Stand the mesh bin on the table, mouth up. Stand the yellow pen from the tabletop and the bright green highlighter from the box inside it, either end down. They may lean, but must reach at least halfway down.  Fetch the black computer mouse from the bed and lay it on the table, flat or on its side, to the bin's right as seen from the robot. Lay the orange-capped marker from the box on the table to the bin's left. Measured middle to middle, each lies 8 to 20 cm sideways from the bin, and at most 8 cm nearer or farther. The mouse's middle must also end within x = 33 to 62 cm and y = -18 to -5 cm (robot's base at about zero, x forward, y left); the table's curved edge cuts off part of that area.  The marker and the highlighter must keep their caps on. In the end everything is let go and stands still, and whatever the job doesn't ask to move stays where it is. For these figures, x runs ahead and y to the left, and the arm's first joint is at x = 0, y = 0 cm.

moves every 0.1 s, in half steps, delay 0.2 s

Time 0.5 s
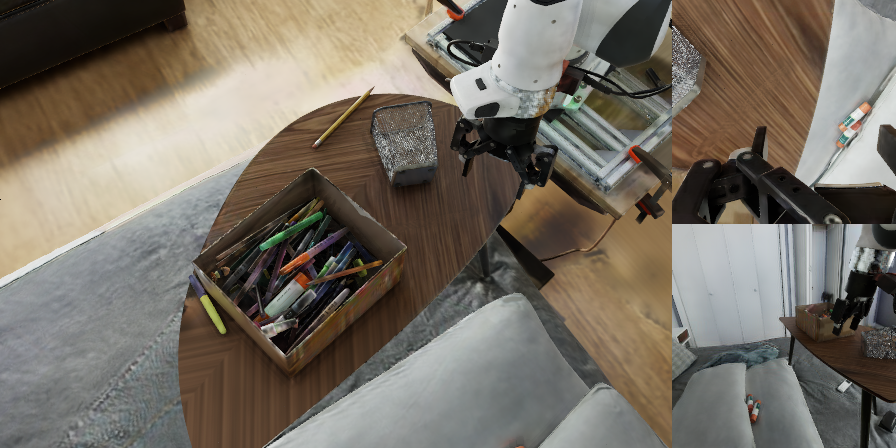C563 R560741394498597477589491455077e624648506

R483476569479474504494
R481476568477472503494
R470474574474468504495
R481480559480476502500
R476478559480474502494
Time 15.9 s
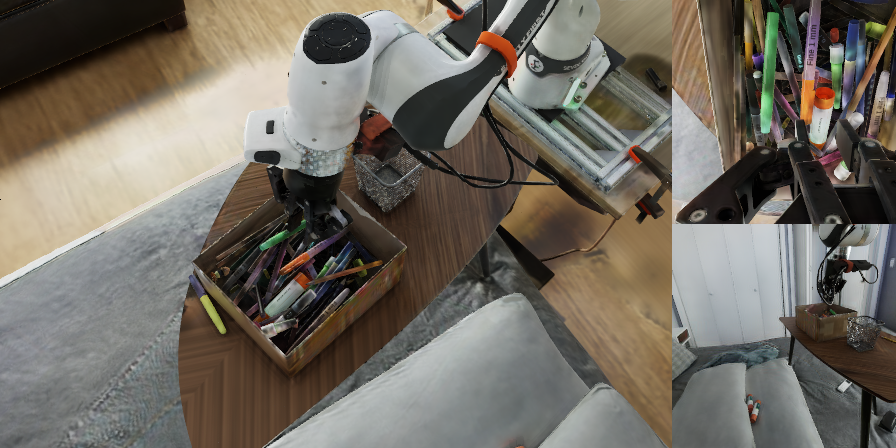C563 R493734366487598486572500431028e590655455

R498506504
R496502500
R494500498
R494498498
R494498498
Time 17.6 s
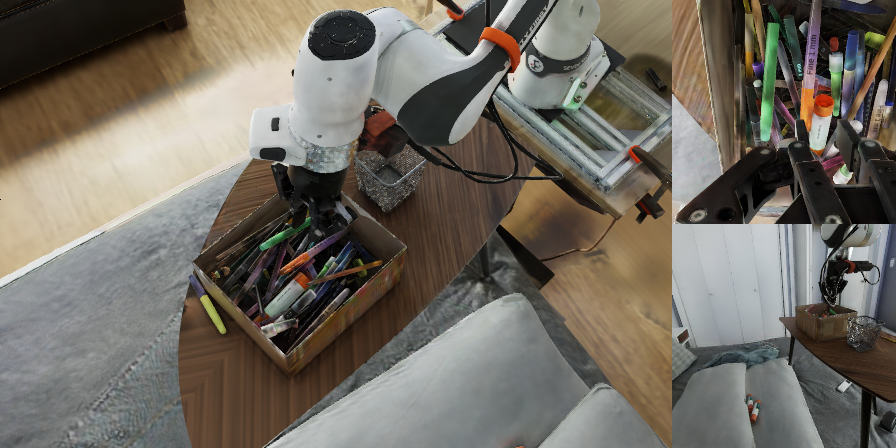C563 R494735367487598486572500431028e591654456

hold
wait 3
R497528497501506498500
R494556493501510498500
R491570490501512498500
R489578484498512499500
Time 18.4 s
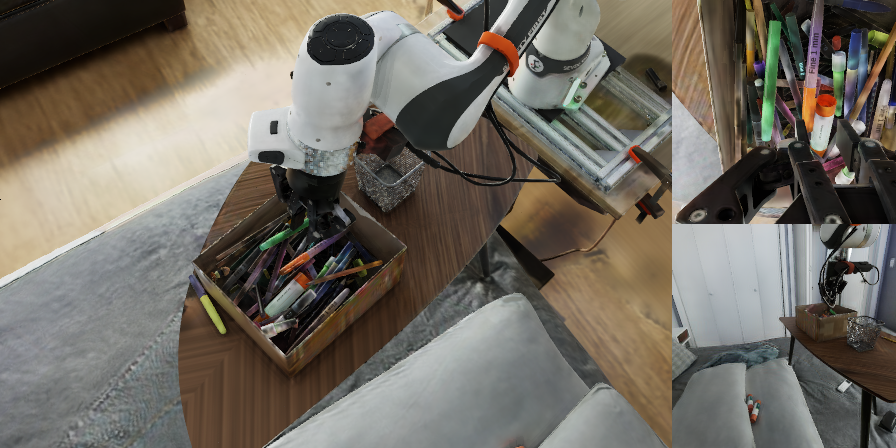C563 R493737367487598487572501431028e590655455

R490572483496510498500
R494562484496510500500
R497550486494508499500
R501538487494506499500
R505528489492506499500
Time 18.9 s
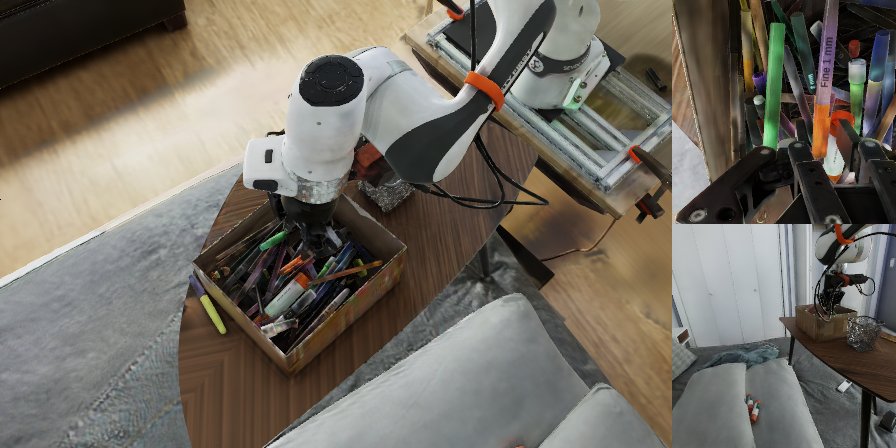C563 R491749366486599491570503429028e588659449

R504524491492506499500
R504522491492506499500
R506520492492504499500
R506520492492504499500
R508520492492504499500
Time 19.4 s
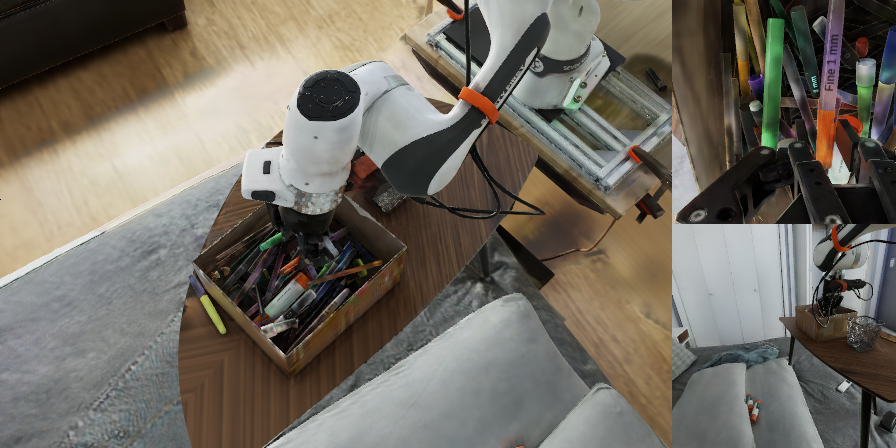C563 R490753365486599491569503428028e588660447

R507518494494504499500
R507514494494504499500
R507512494494504499500
R506512496494504499500
R506512496494504499500
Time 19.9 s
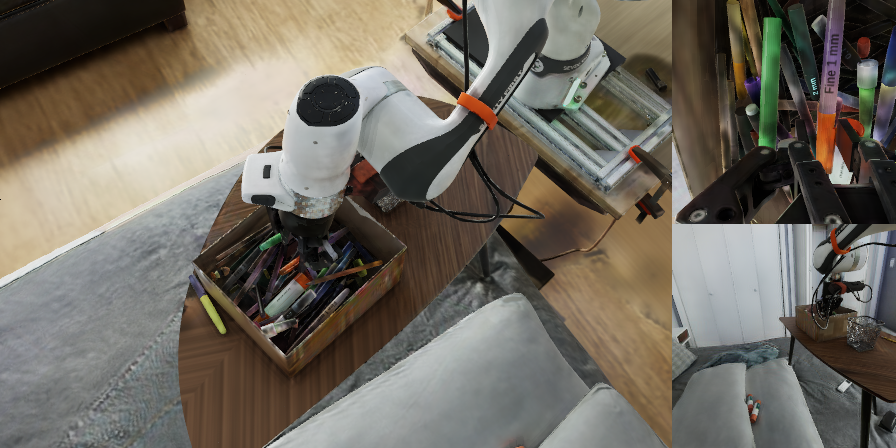C563 R490755364486599490569503428028e587661447

R506512496494504499500
R505510498494504498472
R506508501496504498472
R507508503496502498474
R506502501496502498485
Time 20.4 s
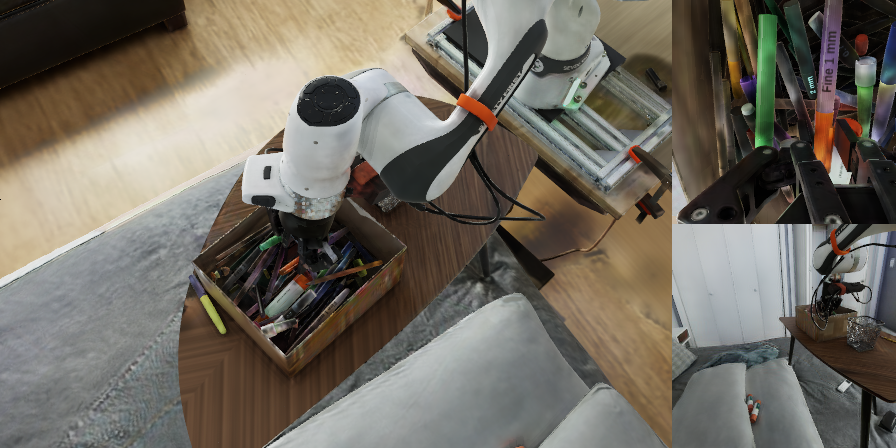C563 R490756364486598489568501427014e587661447

R508502501498502499487
R508502501499502497487
R508502501501500498487
R508502501
R508502501
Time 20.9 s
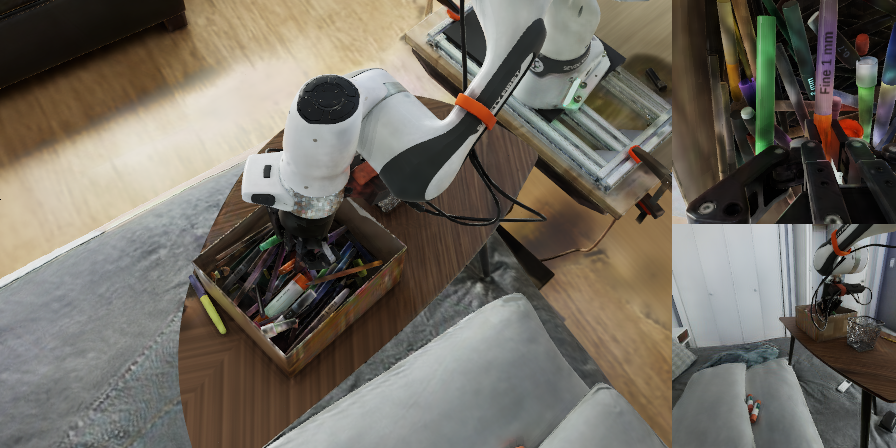C563 R490756364486598488568500427013e587661447

R508502501
R507502503
R506502502
R505502504
R505502504
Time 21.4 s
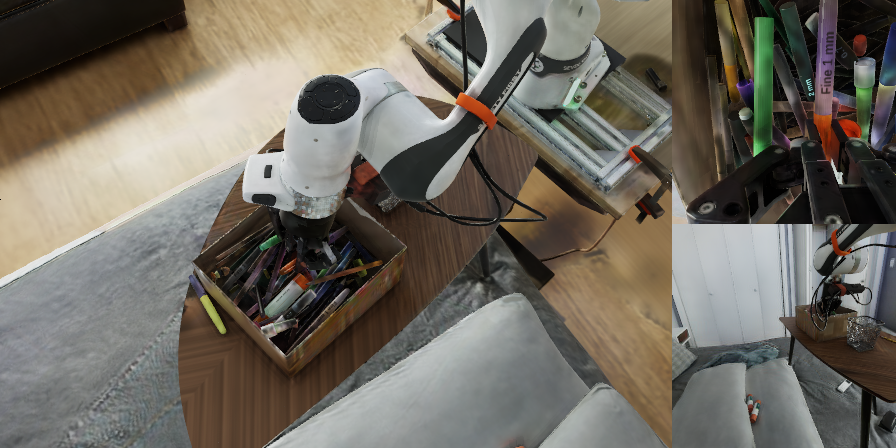C563 R490756363486598487568500427013e587660447

R503502503
R503502503
R503502503
R499464502
R496426498
R493380495
R484338491
R480360496
R511378509504502500490
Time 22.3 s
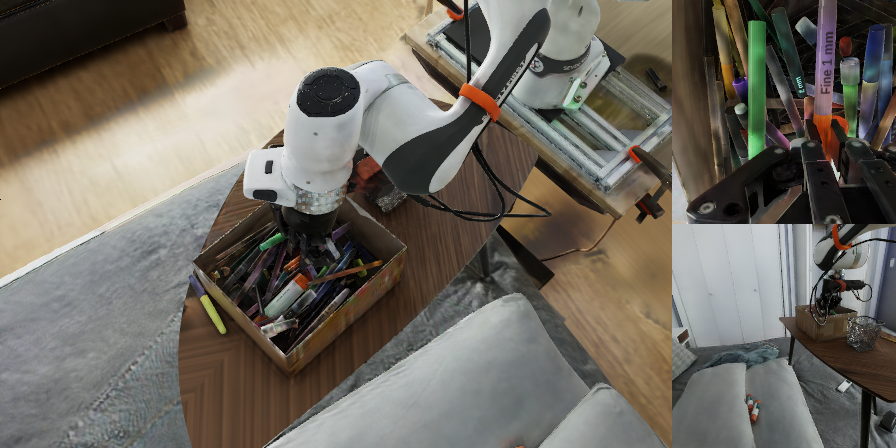C563 R492747362489599487568498427013e588659449

R546400520510502498490
R570430524512502498490
R584446523509502500490
R590464528507502499490
R570478530506500501490
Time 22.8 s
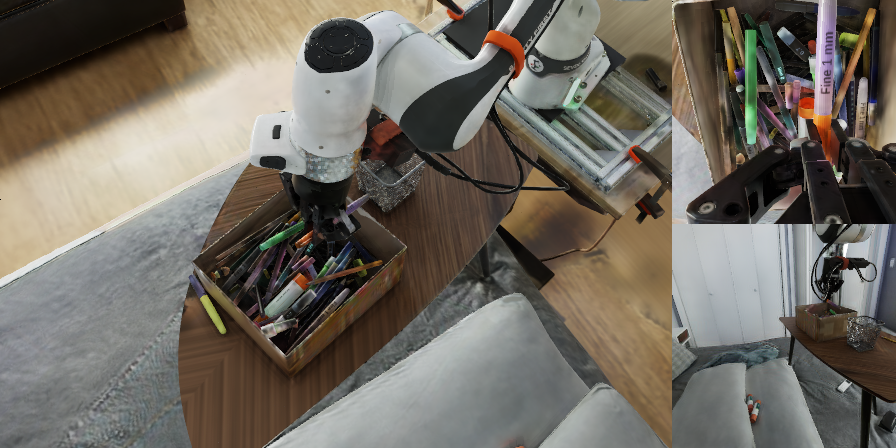C563 R500731364491599490568498426013e590655456

R570484535506500501490
R571488537504502500490
R582488538504502500490
R564486532
R565488531502502501490
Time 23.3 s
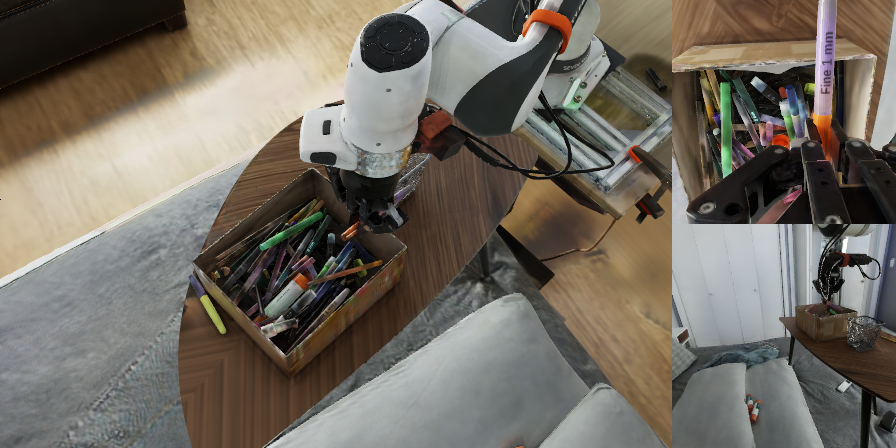C563 R516732367494600493568499426013e595650465

R566492533502502501490
R573498534504502502490
R555494528
R554504526502502501490
R552514525
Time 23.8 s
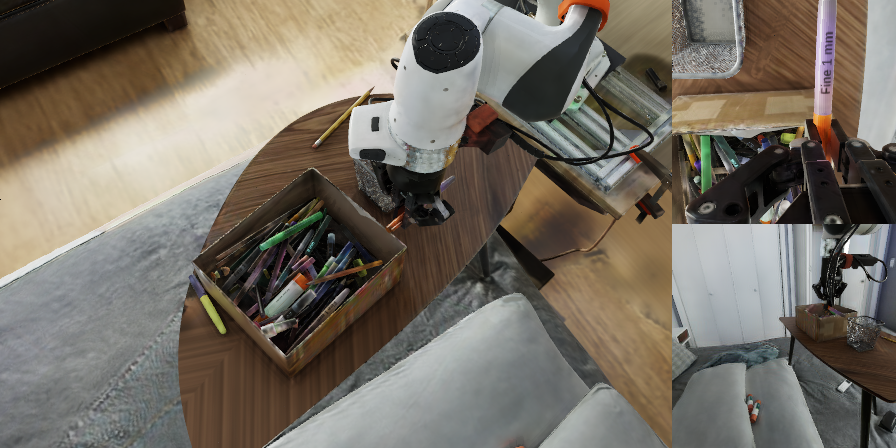C563 R532734371497600496568499427013e598647473

R556526527502504501490
R540518519
R522534514501504503490
R507548509499504502490
R498566506499504502490
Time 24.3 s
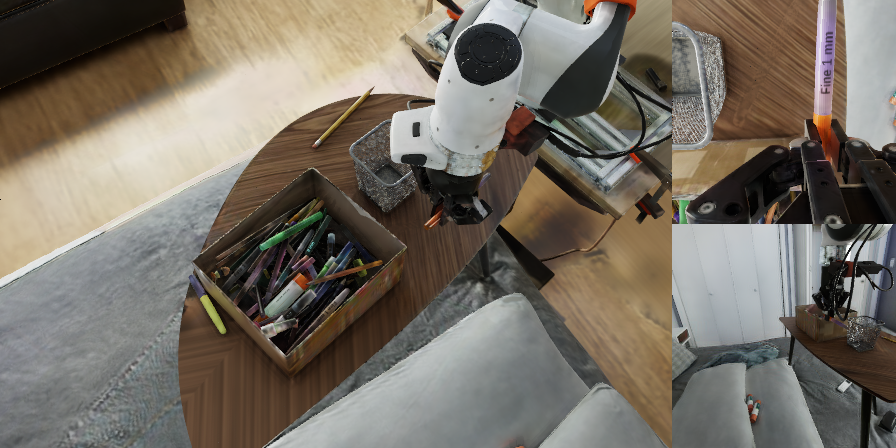C563 R544740375500600499568499426013e600646479

R490552502
R485558495499504502490
R481560489
R478562486500504500490
R475548483
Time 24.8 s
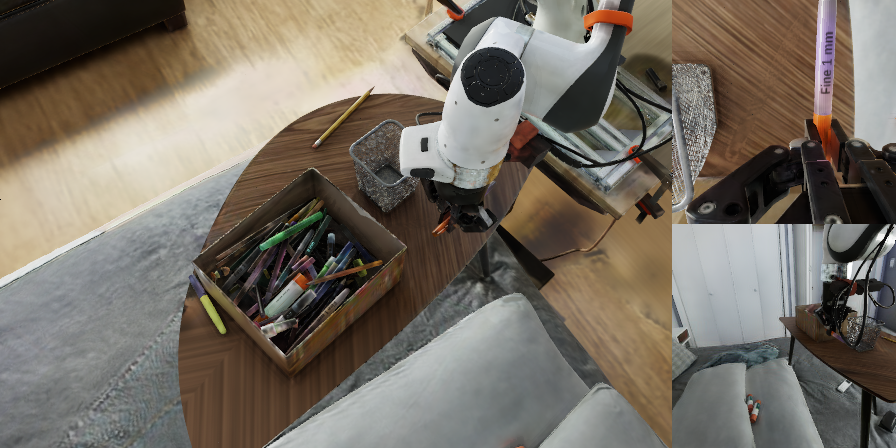C563 R547753378500600500568500426013e600646478

R473542482
R469532480
R470528483
R470522485
R470518485
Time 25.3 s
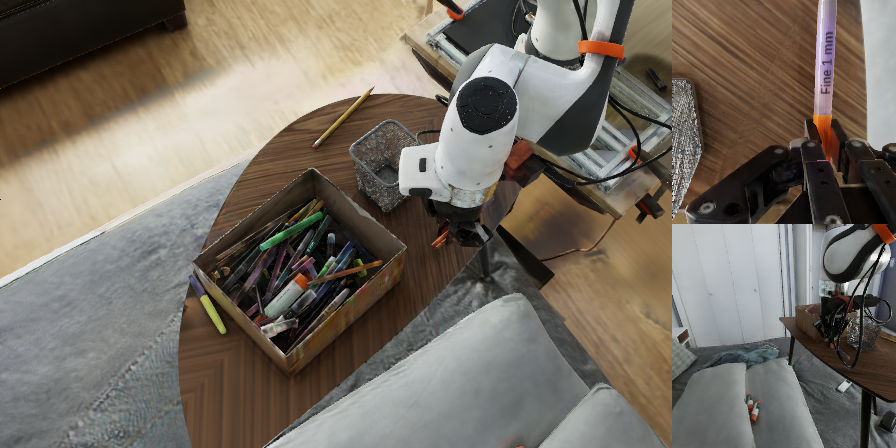C563 R548763378501600502566501425013e600647473

R470514485
R470512485
R467510486
R467508486
R467504486495498502514
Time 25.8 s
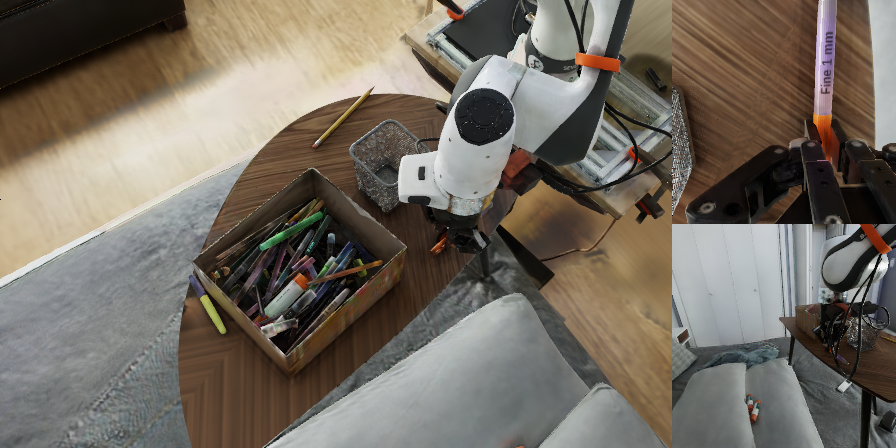C563 R548768378501600502566501425013e599648470

R470502485495498502513
R470498485497498503513
R470496485497498501505
R470494485
R470494485
